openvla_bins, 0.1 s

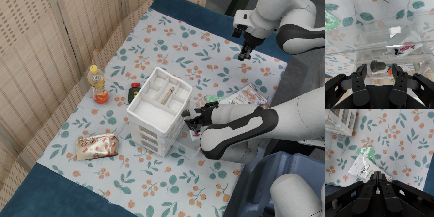R 290 -192 1323, -16 46 88, 24 -84 48, 1. L 110 27 1311, -52 0 85, -64 66 -39, 51. Camera 1327, 0 -50 -87

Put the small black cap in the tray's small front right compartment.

128 128 128 128 128 128 0 126 128 133 128 128 128 152
